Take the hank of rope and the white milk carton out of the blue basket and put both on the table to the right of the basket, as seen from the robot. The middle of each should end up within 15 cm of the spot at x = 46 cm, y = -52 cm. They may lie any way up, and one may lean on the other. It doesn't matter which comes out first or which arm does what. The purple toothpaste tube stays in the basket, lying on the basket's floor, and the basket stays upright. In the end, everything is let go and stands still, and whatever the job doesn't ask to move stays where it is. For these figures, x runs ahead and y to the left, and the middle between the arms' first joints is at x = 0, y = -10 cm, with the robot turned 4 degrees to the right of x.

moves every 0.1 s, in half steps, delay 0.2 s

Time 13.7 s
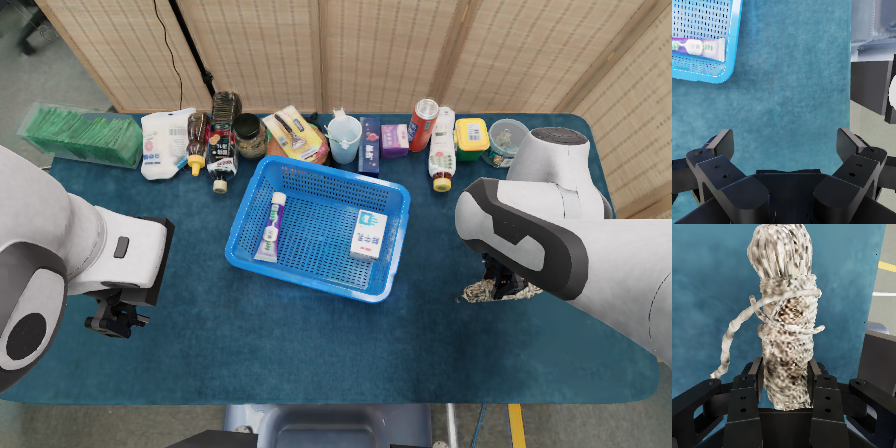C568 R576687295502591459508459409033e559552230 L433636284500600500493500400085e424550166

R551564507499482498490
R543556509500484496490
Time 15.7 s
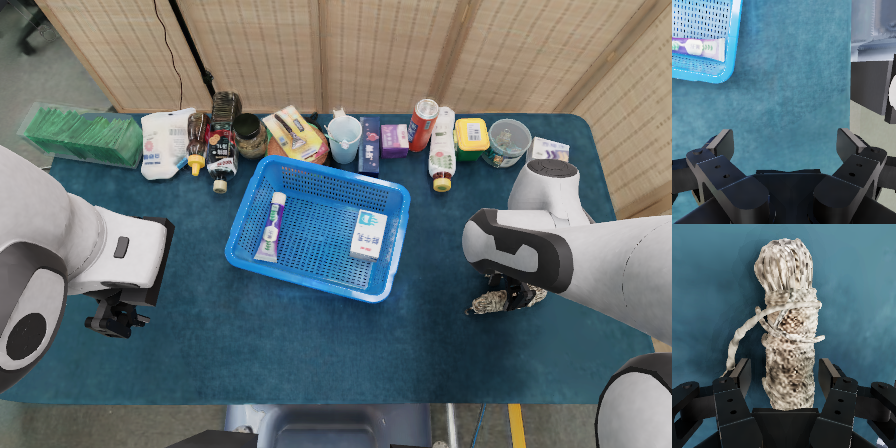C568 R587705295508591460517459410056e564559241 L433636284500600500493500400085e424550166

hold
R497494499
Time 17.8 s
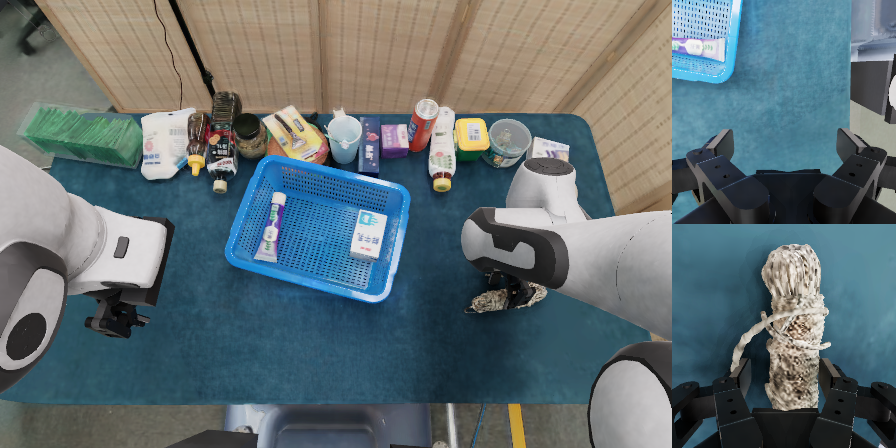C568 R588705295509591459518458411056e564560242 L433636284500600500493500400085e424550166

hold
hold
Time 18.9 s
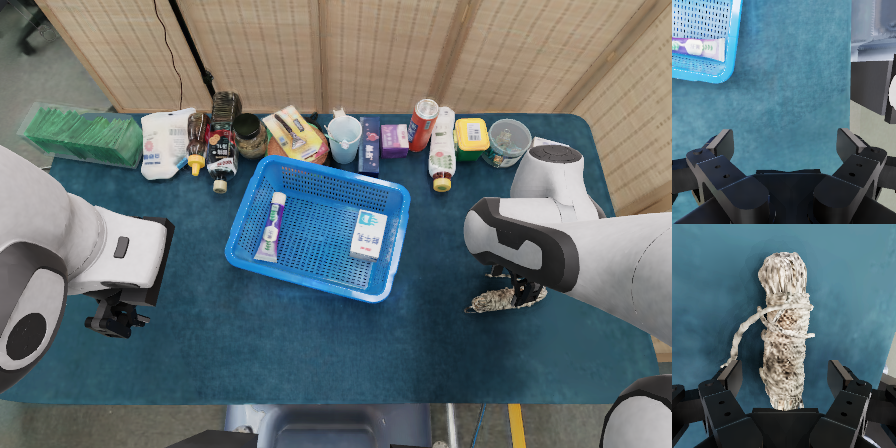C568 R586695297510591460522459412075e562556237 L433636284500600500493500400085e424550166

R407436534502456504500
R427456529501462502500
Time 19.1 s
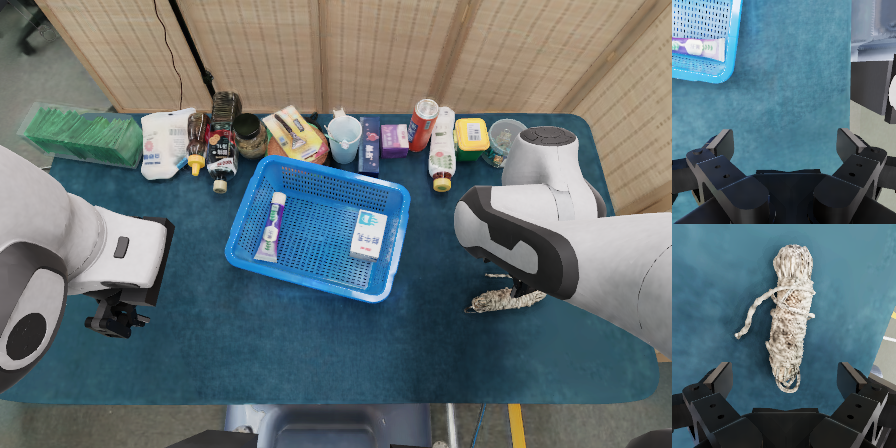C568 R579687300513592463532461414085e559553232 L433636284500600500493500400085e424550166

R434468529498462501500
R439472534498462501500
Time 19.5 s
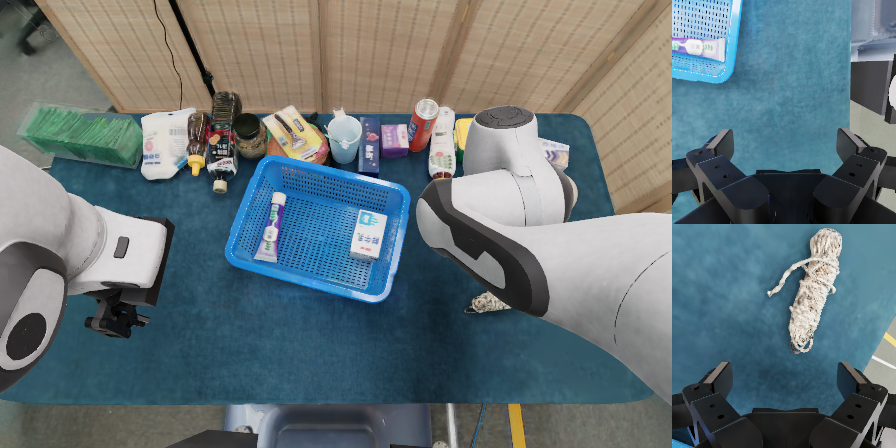C568 R566679305518593468549463421085e554550227 L433636284500600500493500400085e424550166

R428478548500462500500
R432480546500464500500
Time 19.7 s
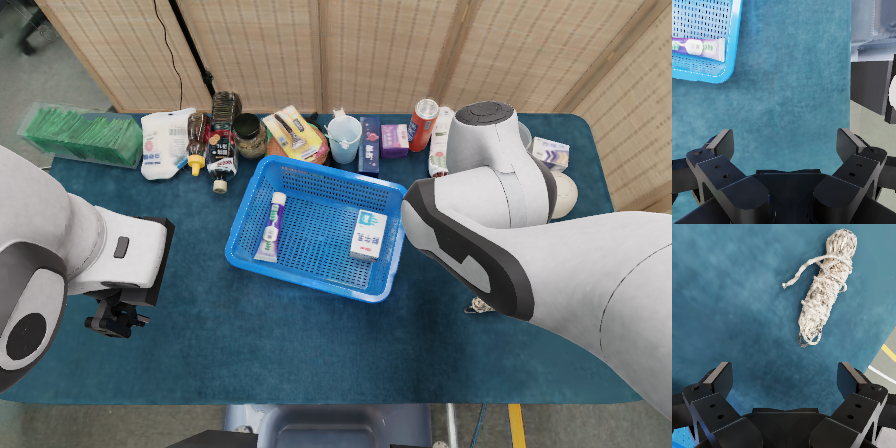C568 R560677307520593470556464425085e553550227 L433636284500600500493500400085e424550166

R426486549500464500500
R425494552500464500500
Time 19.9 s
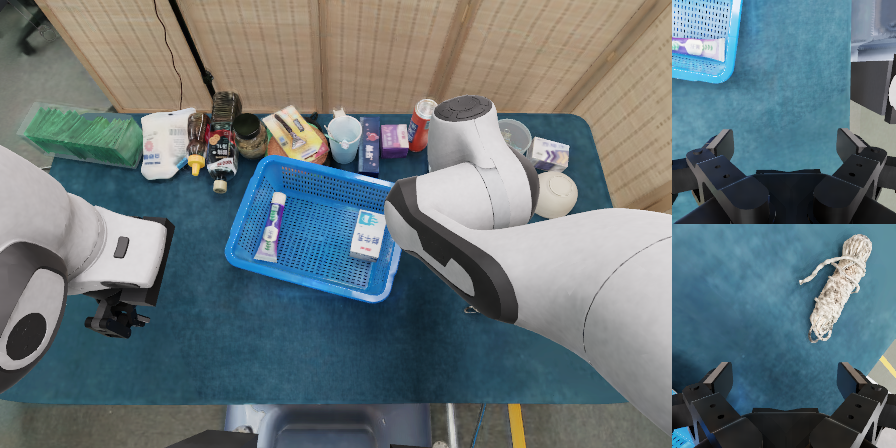C568 R555676309522594473563465430085e551550227 L433636284500600500493500400085e424550166

R426500554500464500500
R421506556498464501500
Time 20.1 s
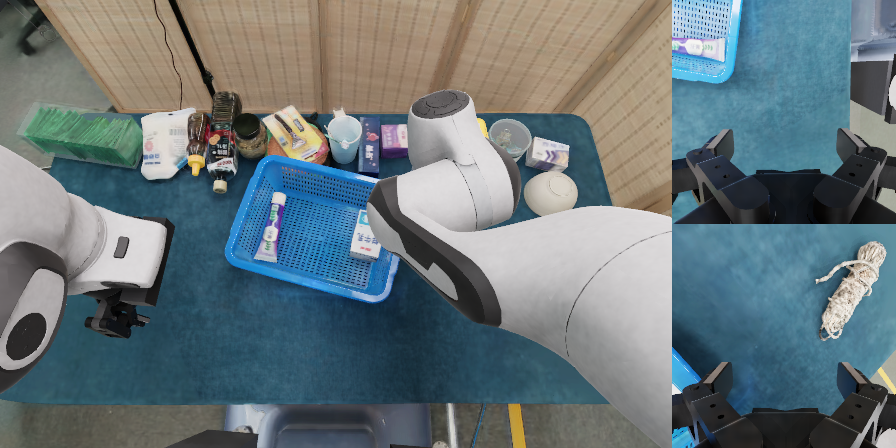C568 R549674312524594476569466436085e550550227 L433636284500600500493500400085e424550166

R418512560498464501500
R419514562498464501500
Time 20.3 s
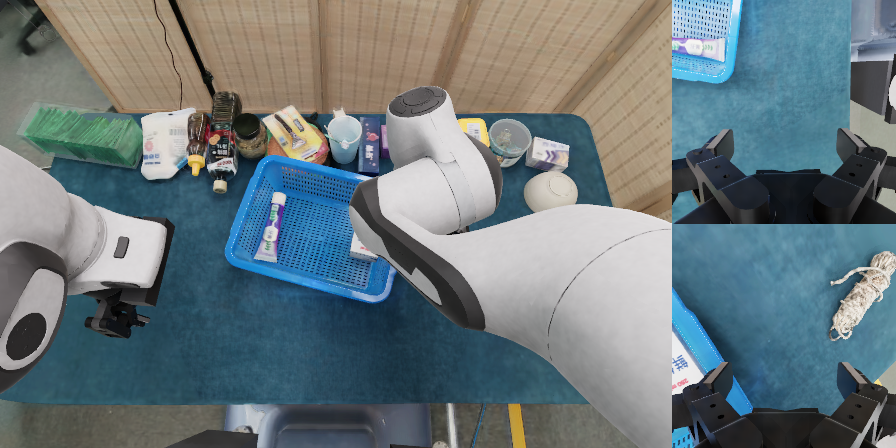C568 R543673314526594479574467442085e548550227 L433636284500600500493500400085e424550166

R418516564498464501500
R415518566500462500500
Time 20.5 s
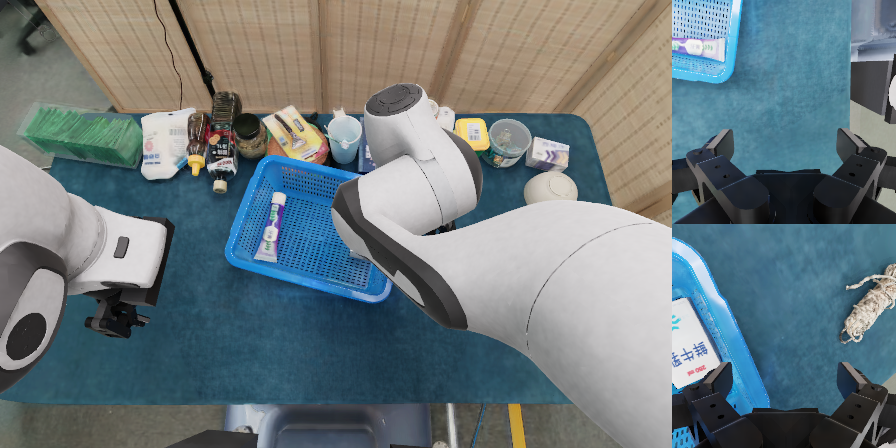C568 R537672317527595482579468448085e547551229 L433636284500600500493500400085e424550166

R418518564500464500500
R420532563500464500500
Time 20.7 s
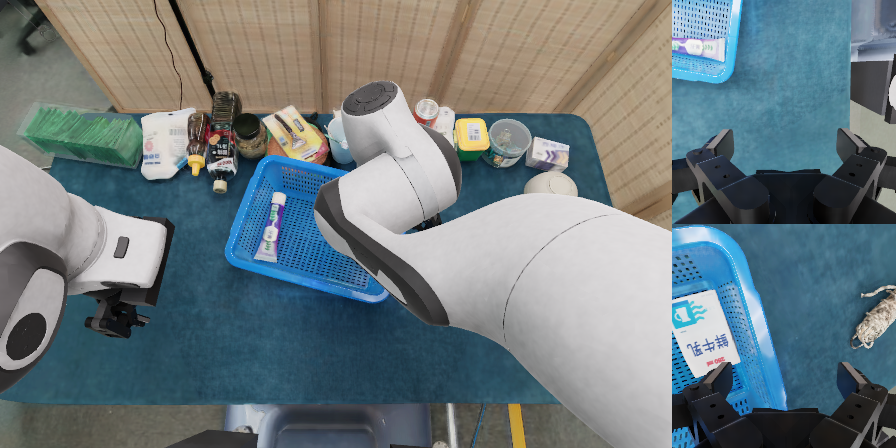C568 R531672319528595485584468455085e545552231 L433636284500600500493500400085e424550166

R422548563499462503500
R443548552499472503500
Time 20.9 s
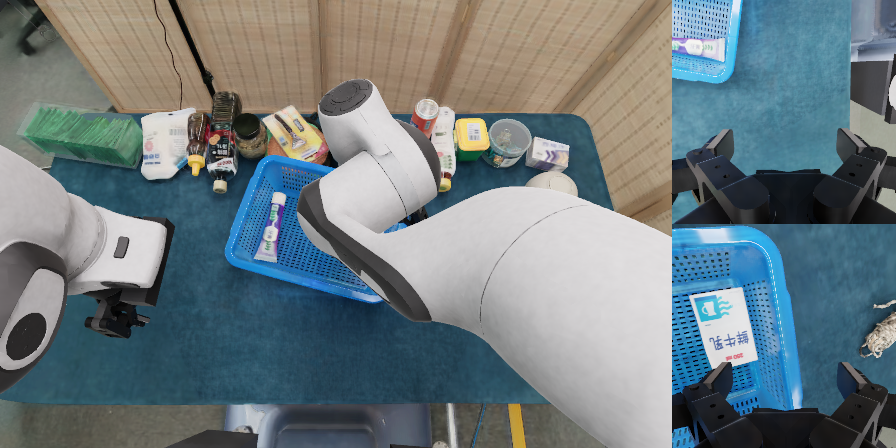C568 R525673322529595488587468463085e544553233 L433636284500600500493500400085e424550166

R466568542498484501500
R484578535498492501500
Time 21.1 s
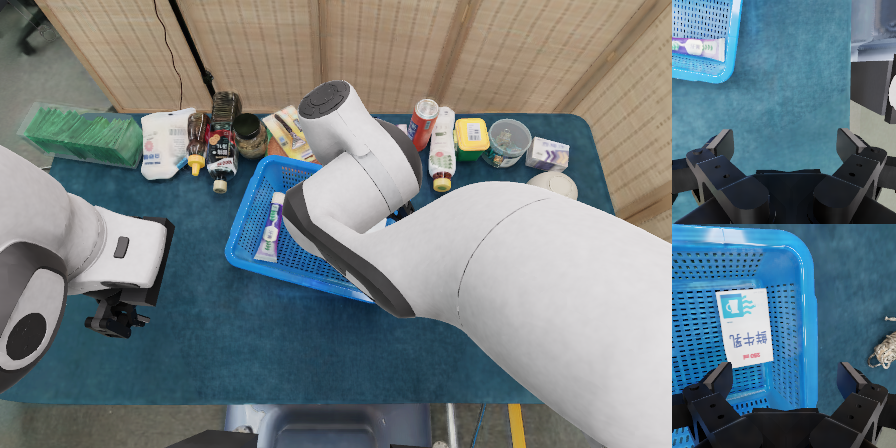C568 R519674325530595491590469471085e542555235 L433636284500600500493500400085e424550166

R493582530
R495578530
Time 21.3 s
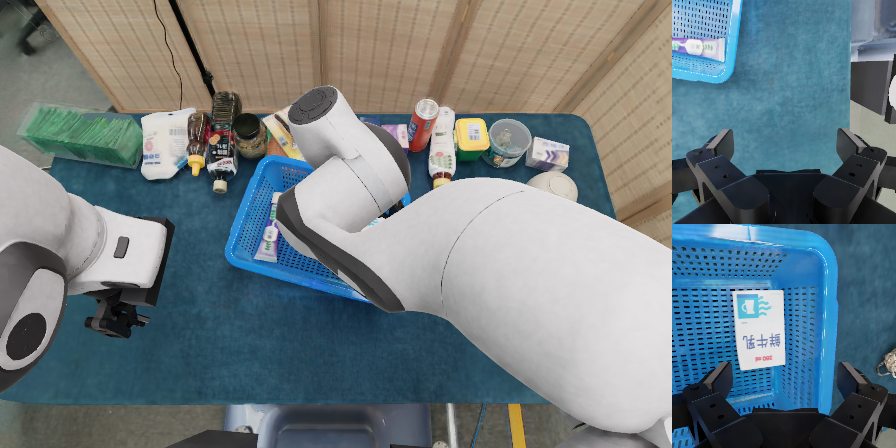C568 R517678326530595492592469475085e542557238 L433636284500600500493500400085e424550166

R496562527
R496552527
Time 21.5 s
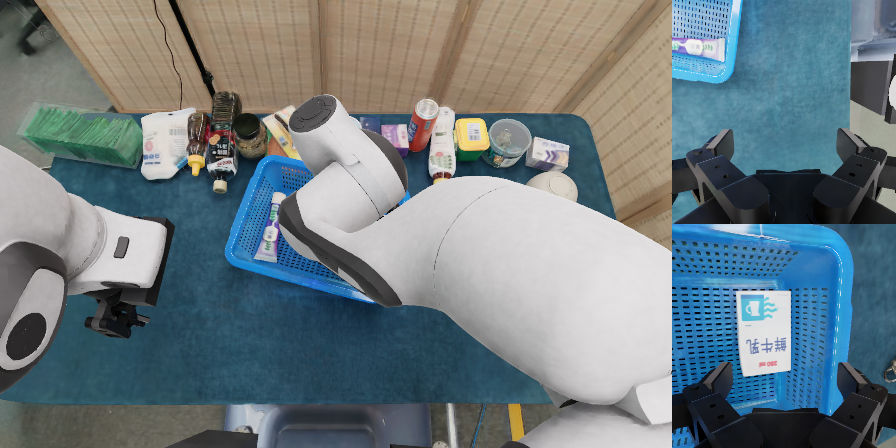C568 R516683326530595492592469476085e541559241 L433636284500600500493500400085e424550166

R496544527
R497540524
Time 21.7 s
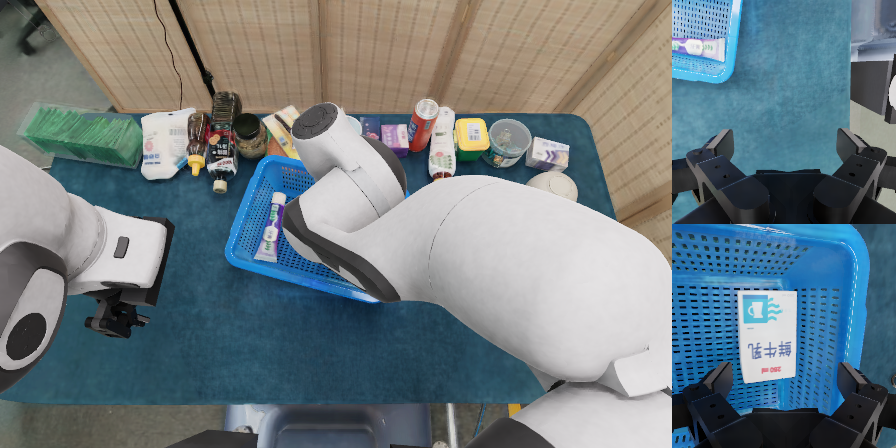C568 R516687327530595491592469477085e541560243 L433636284500600500493500400085e424550166

R497538524
R497538524
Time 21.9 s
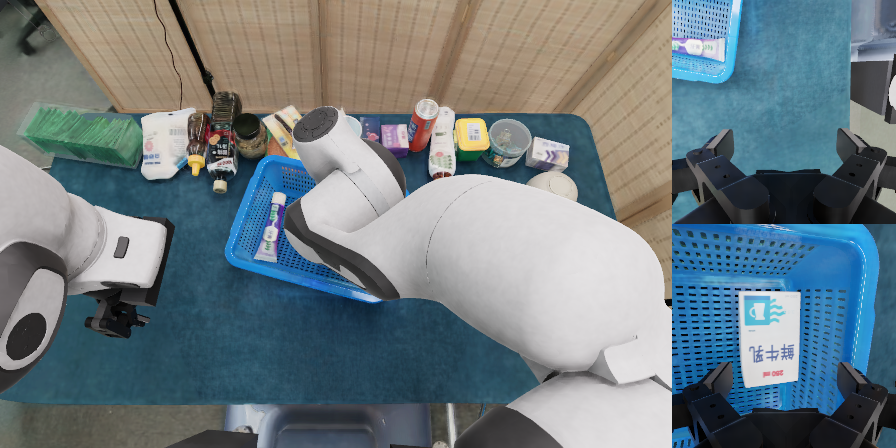C568 R517689327529595491593469478085e541561244 L433636284500600500493500400085e424550166

R496538522
R498538521
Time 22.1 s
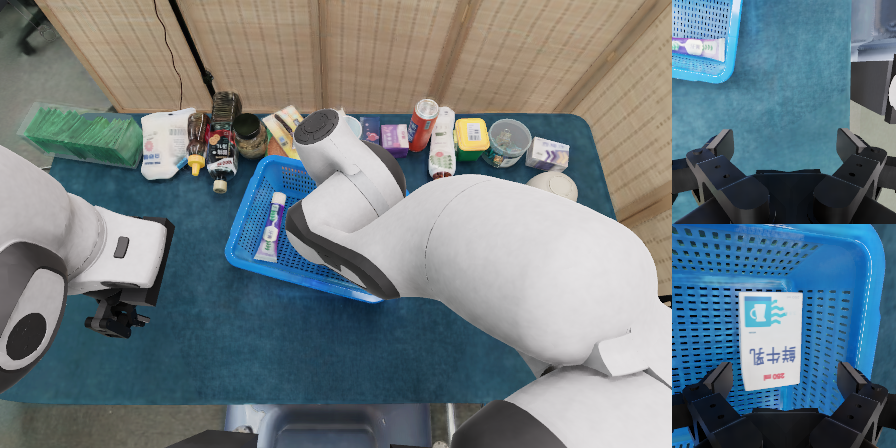C568 R517690327529595491593469478085e541562245 L433636284500600500493500400085e424550166

R496534522
R496528522
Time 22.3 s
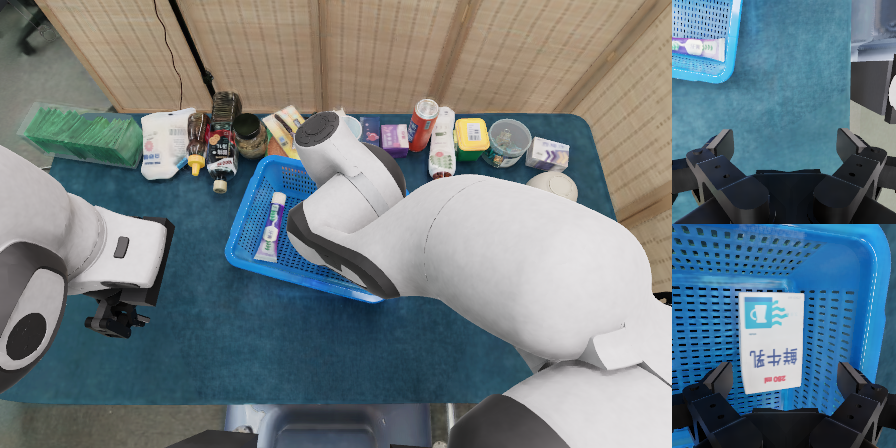C568 R517692327529595491593469478085e541562245 L433636284500600500493500400085e424550166

R496524522
R496520522
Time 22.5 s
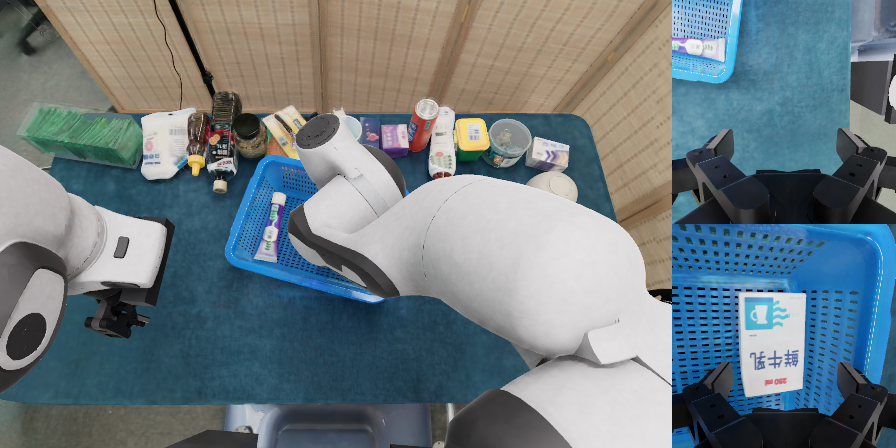C568 R517693327529595491593469478085e541563246 L433636284500600500493500400085e424550166

R496518522
R495518521
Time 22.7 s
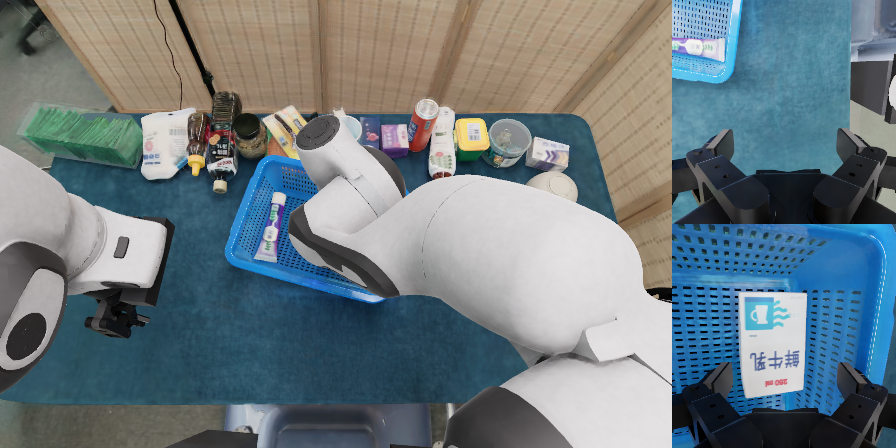C568 R517693327529595491593469478085e541563246 L433636284500600500493500400085e424550166

R497514515
R497510508
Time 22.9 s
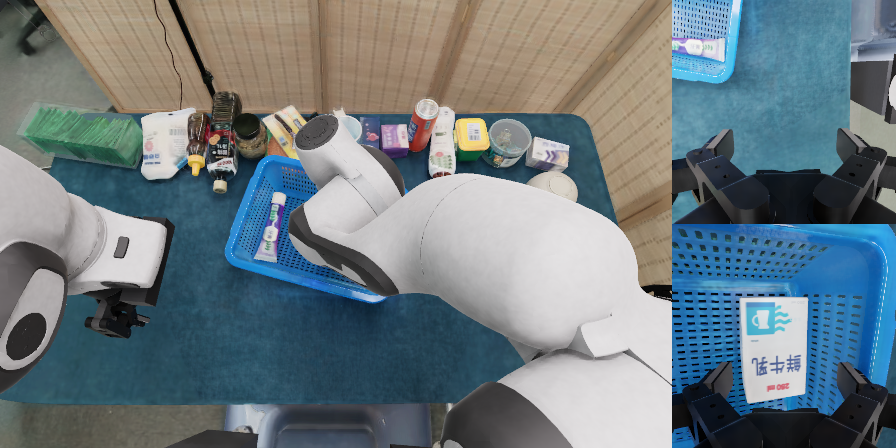C568 R517694328530595492592469477085e541564247 L433636284500600500493500400085e424550166

R499502503
hold
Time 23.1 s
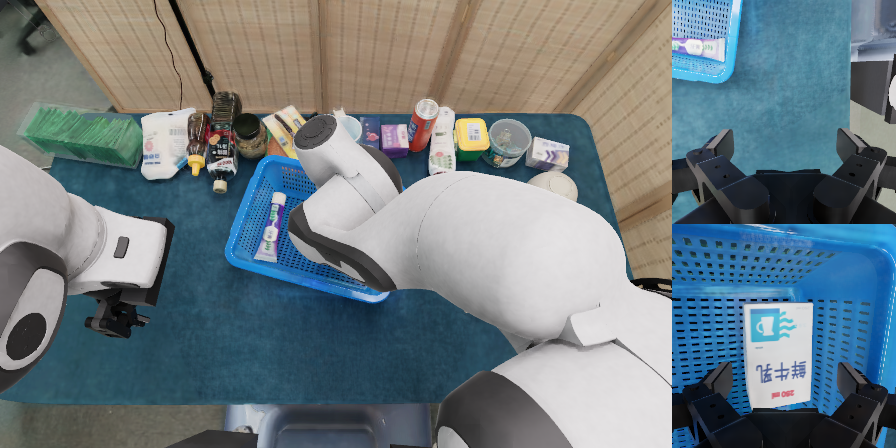C568 R516696330530595492592469476085e541565248 L433636284500600500493500400085e424550166

R501492497
R503492496
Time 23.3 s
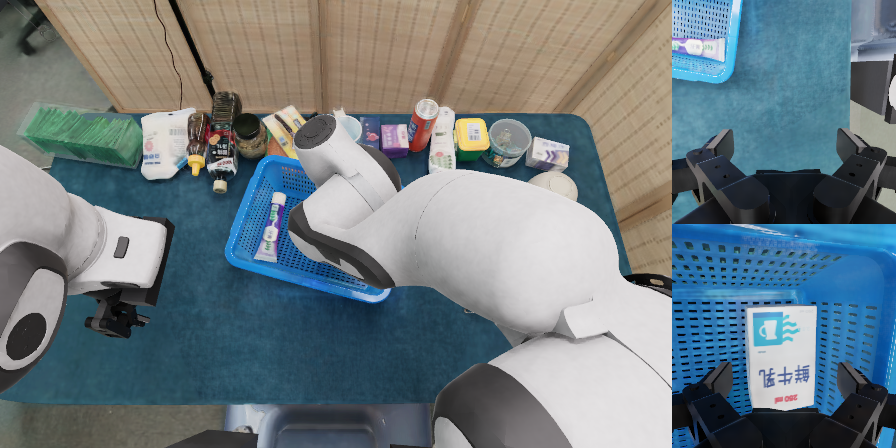C568 R516697330530595492592469476085e540566249 L433636284500600500493500400085e424550166

R502494495
R502494495
R502494495
R502494495
R502494495
R504494494
R504496494
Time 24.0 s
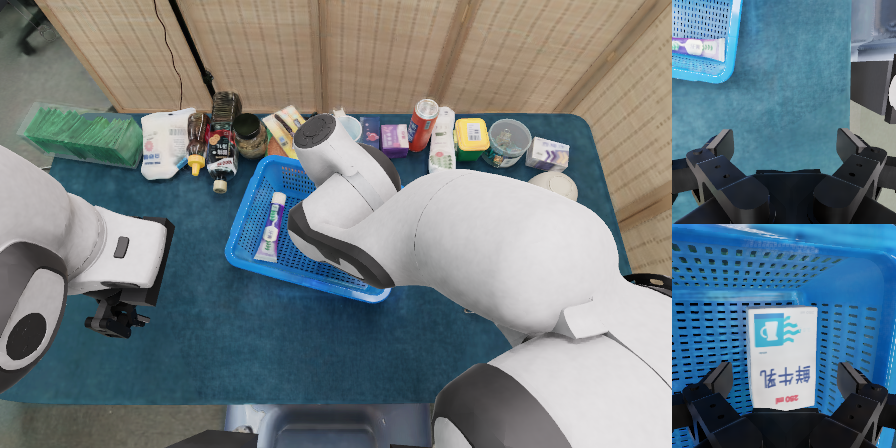C568 R516696330530595492592469476085e540566249 L433636284500600500493500400085e424550166

R503498492
R503500492
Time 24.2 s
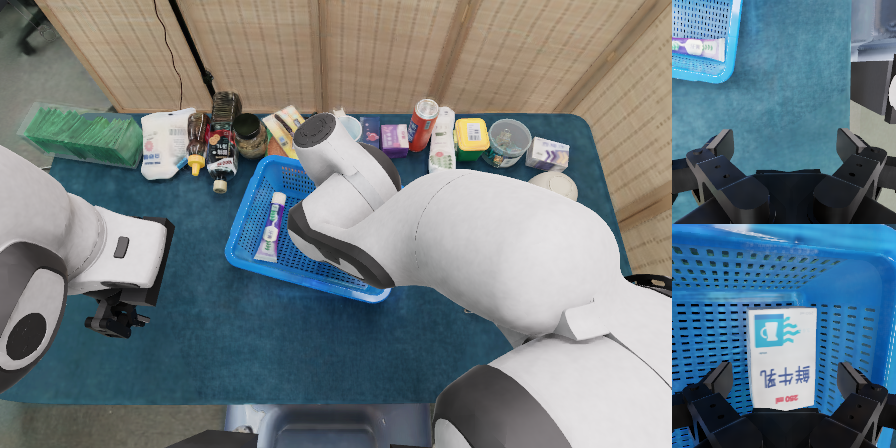C568 R516696331530595492592469476085e540566249 L433636284500600500493500400085e424550166

R504500494
hold
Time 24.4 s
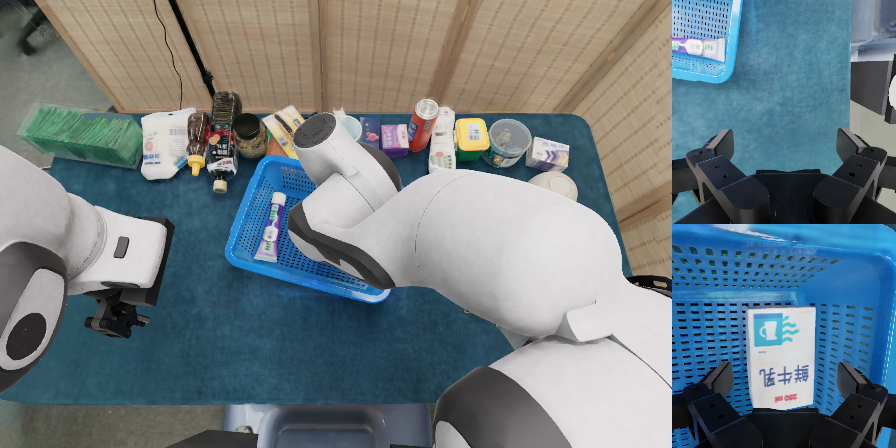C568 R516696330530595492592469476085e540566249 L433636284500600500493500400085e424550166

hold
hold
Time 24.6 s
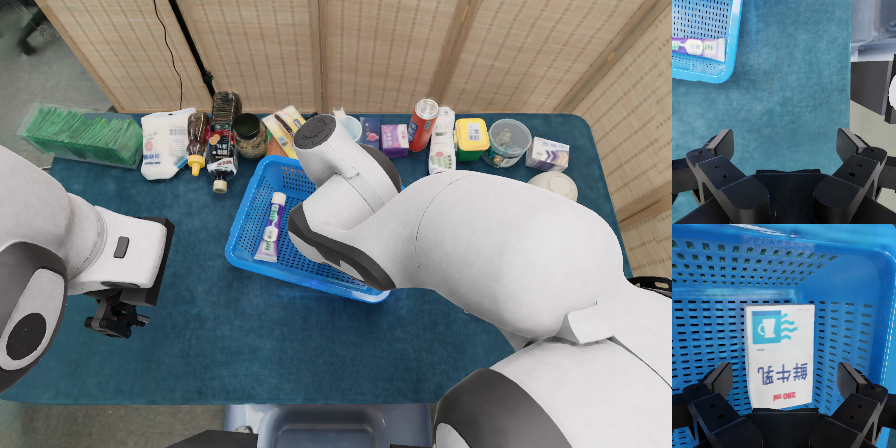C568 R516696330530595492592469476085e540565249 L433636284500600500493500400085e424550166

hold
R501520506
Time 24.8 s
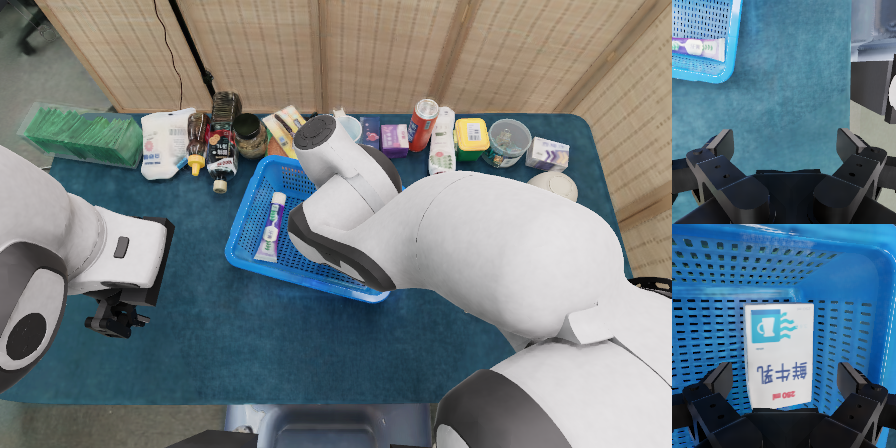C568 R516696329530595492592469476085e541565248 L433636284500600500493500400085e424550166

R502540508
R502558513
R499574516
R495576516
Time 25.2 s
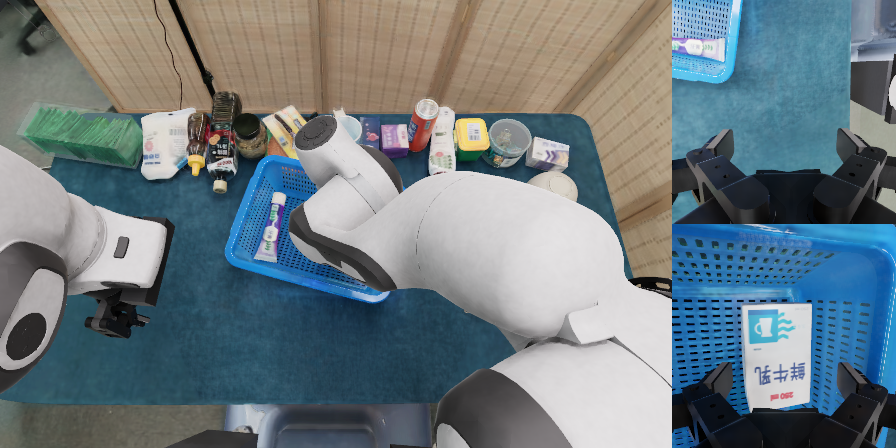C568 R517696329530595492592468476085e541566249 L433636284500600500493500400085e424550166

R493572517
R496556518
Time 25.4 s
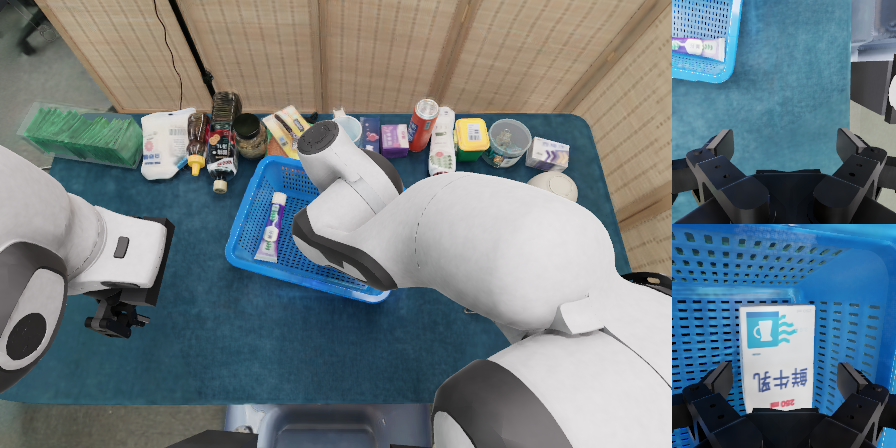C568 R518700329530595492592469477085e540567250 L433636284500600500493500400085e424550166

R498542519
R500532518502500499460
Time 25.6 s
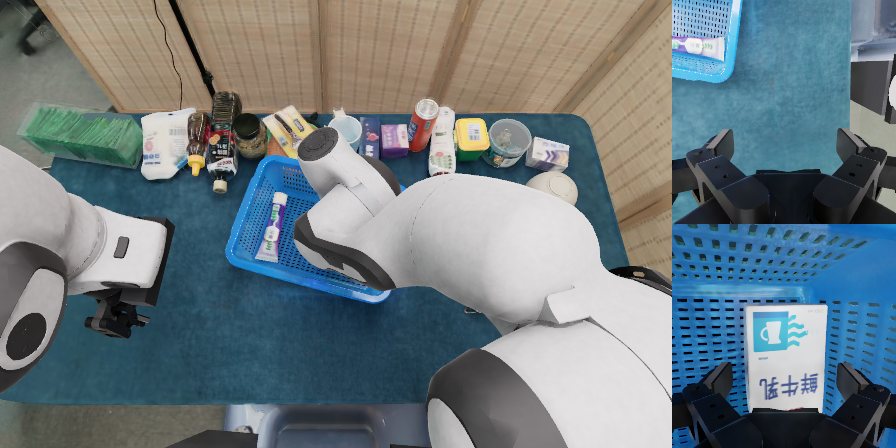C568 R517703329530595492592469477085e540568252 L433636284500600500493500400085e424550166

R500526518502500499460
R500526518502500499463
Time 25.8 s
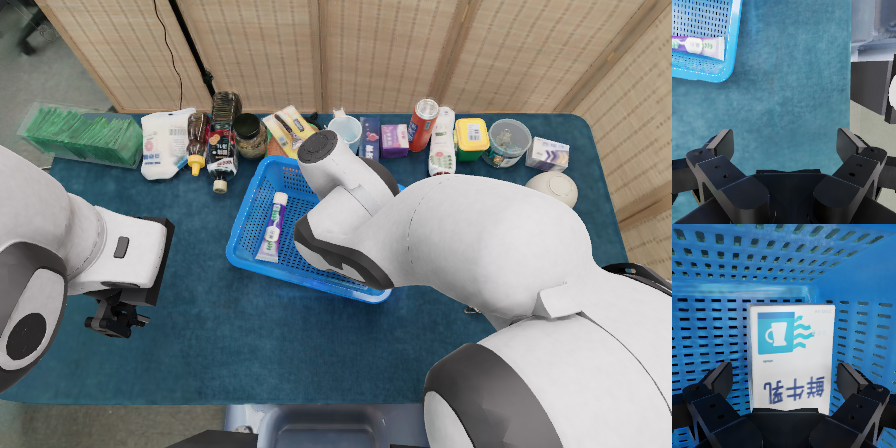C568 R517705329530595492592469477083e540569252 L433636284500600500493500400085e424550166

R493524517501500502477
R494526514501500502485
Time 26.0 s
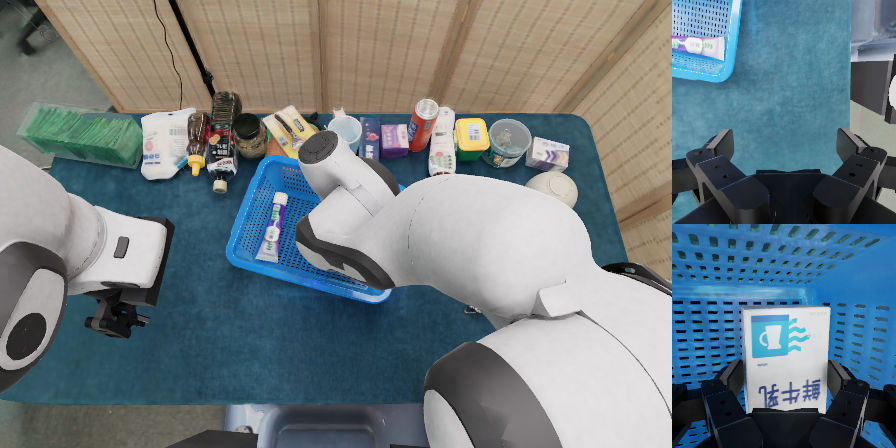C568 R518705329531595492592468477064e540569252 L433636284500600500493500400085e424550166

R494526514501500502485
R494526514501500502485
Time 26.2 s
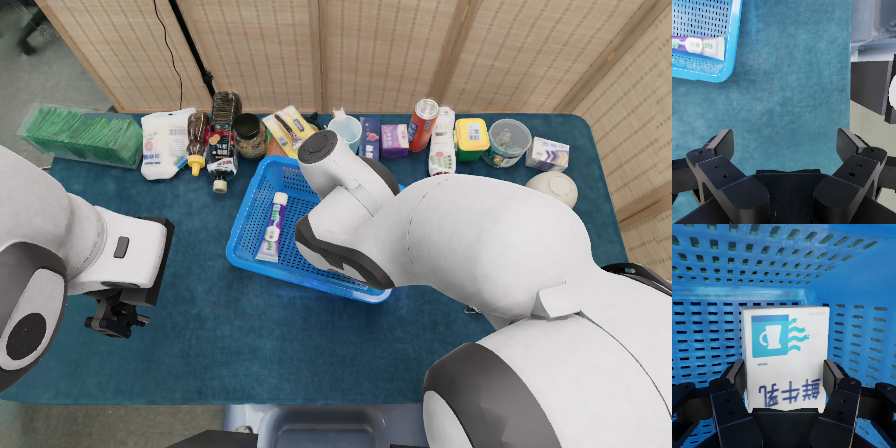C568 R518704329531595492592468477060e540569252 L433636284500600500493500400085e424550166

R494526514
R494526514
R494526514
R494526514
R494506510
R491486505
R490448503
R491410500
R489370501
R492340497
R491328496
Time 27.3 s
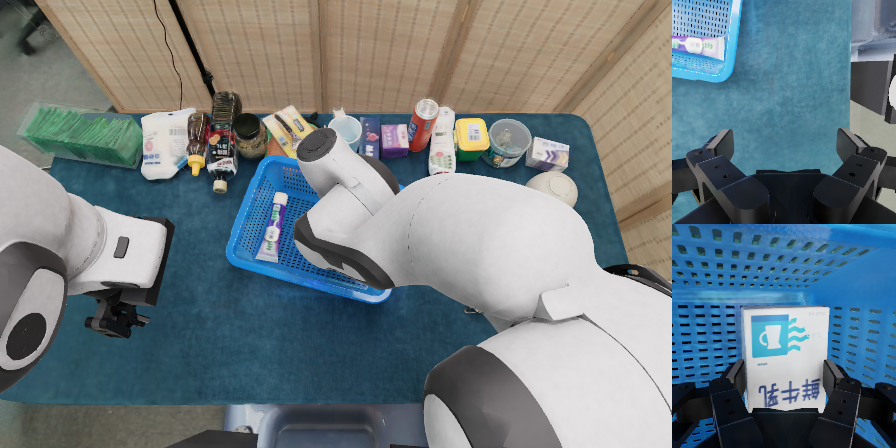C568 R518702330531595493592468476060e540568251 L433636284500600500493500400085e424550166

R494328492496498505490
R495376489494498505490
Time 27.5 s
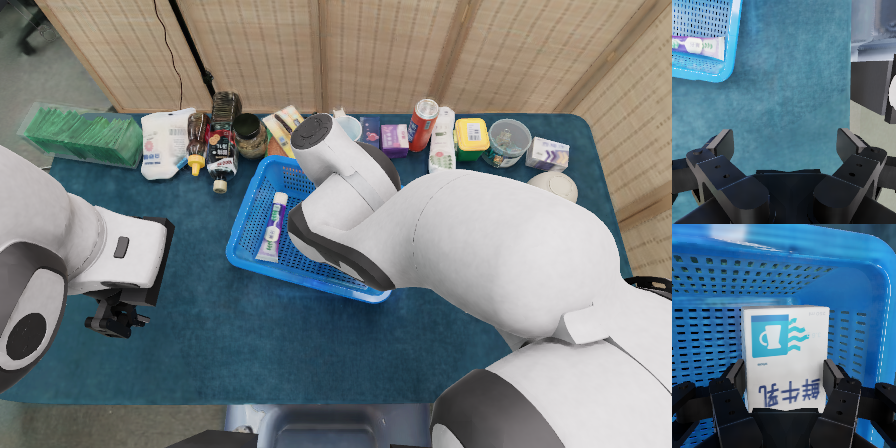C568 R517692332533594494591467476060e540564247 L433636284500600500493500400085e424550166

R494424485495498507490
R492466484493498508490
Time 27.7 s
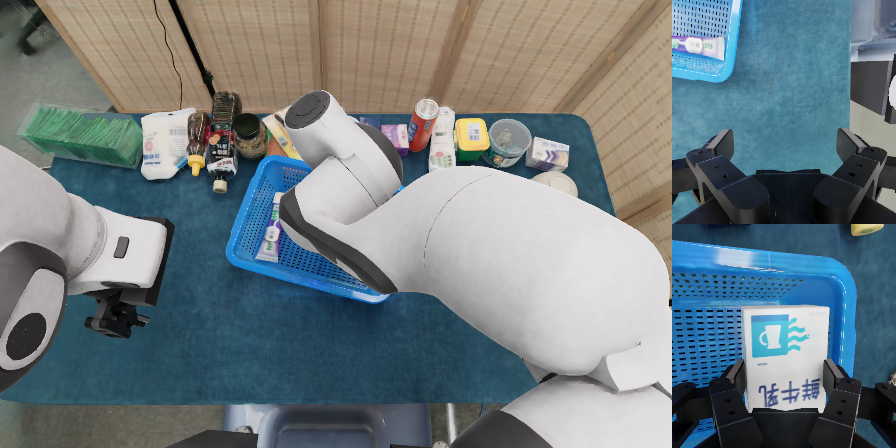C568 R517680332533594495591467475060e541560243 L433636284500600500493500400085e424550166

R492488484493500508490
R493492481490500507490
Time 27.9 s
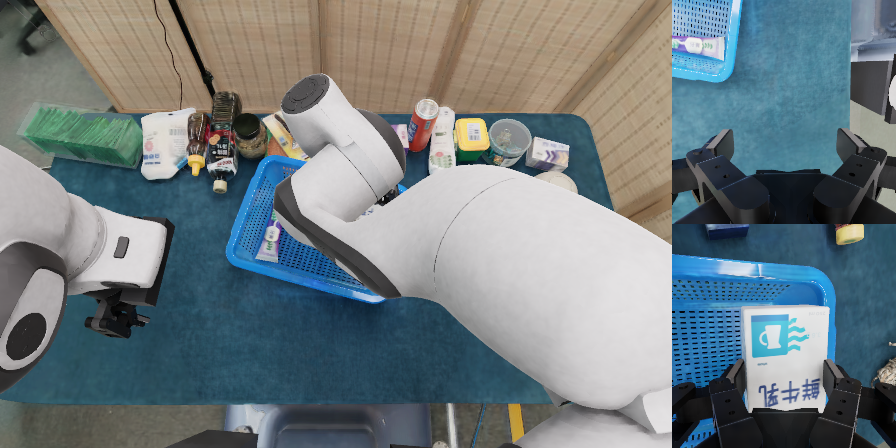C568 R517675333533594496591467475059e541558240 L433636284500600500493500400085e424550166

R492490484492500506490
R492490488494498505490
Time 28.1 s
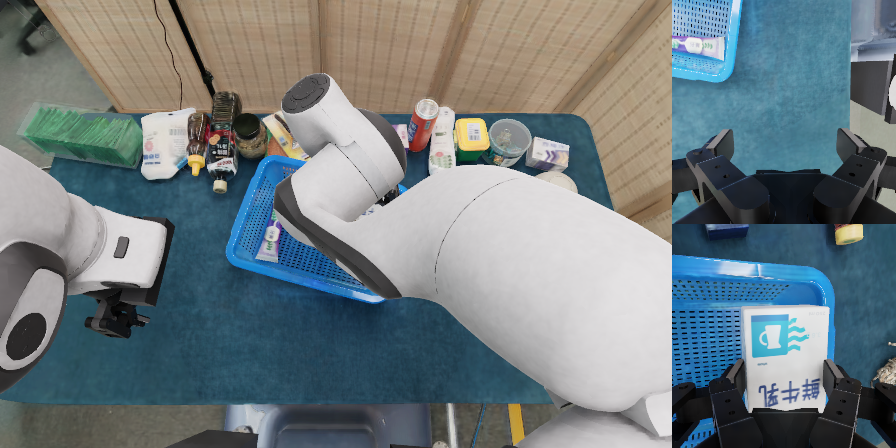C568 R517675332533594495591467475059e541558240 L433636284500600500493500400085e424550166

R495488494
R496488497
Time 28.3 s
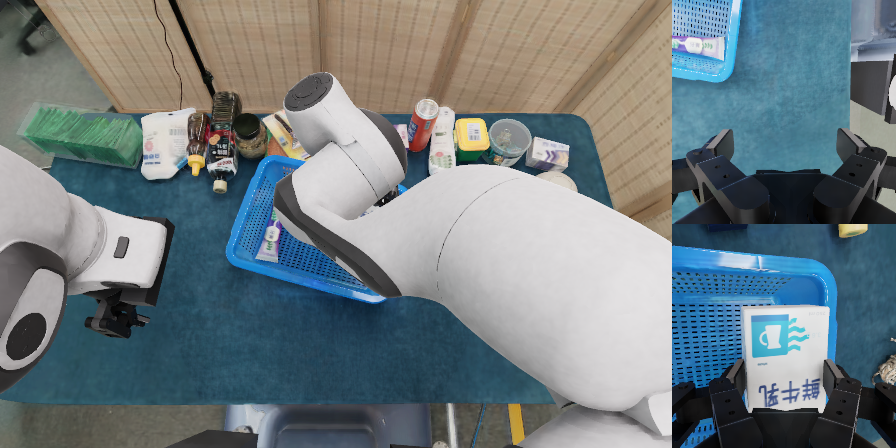C568 R517675331532595493592468476060e541558240 L433636284500600500493500400085e424550166

R499488498
R500490500
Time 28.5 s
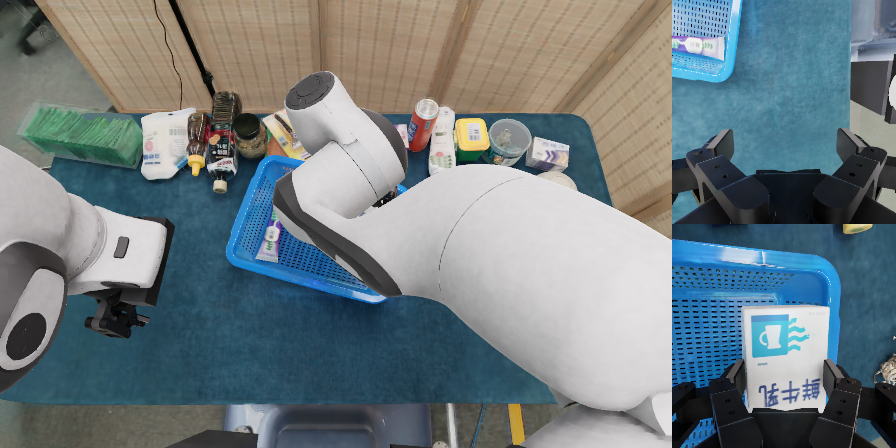C568 R516675330530595492592469477060e542558240 L433636284500600500493500400085e424550166

R501492502
hold
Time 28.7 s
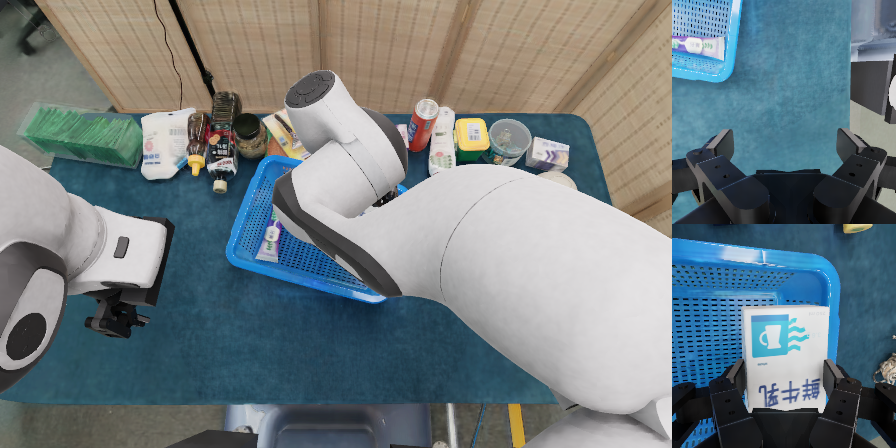C568 R516674330530595492592469477060e542558239 L433636284500600500493500400085e424550166

hold
hold
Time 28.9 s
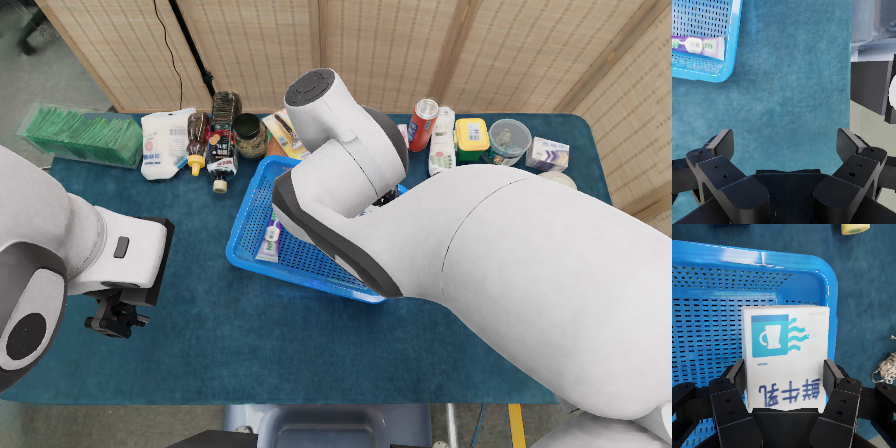C568 R516673330530595492592469477060e542557239 L433636284500600500493500400085e424550166

hold
hold
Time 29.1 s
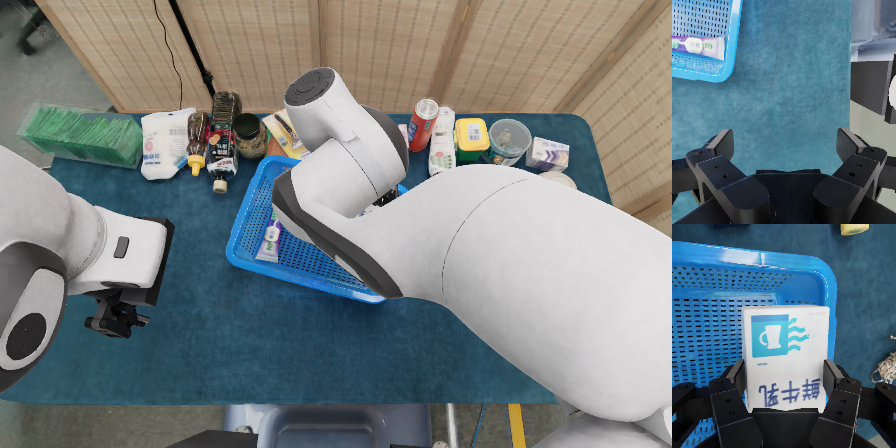C568 R516673330530595492592469477060e542557239 L433636284500600500493500400085e424550166

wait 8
R527504500
R554504499
R580502499
R598502499
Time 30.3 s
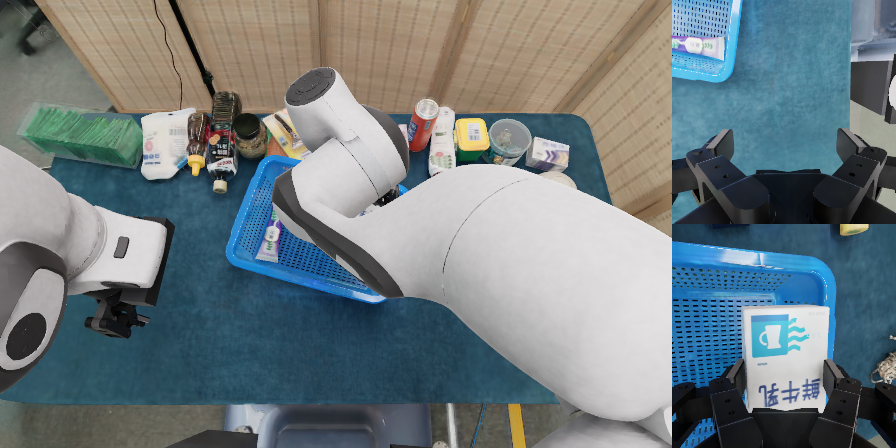C568 R517673331531595492592468477060e542557239 L433636284500600500493500400085e424550166

R605498498
R578494494
